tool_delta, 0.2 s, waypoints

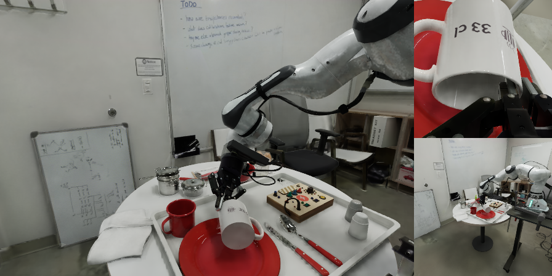R 31 337 500, -29 52 -80, -86 -51 -3, 7. Camera 445, -1 26 97, 100 3 0

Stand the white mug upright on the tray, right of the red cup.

R526519485499502502493
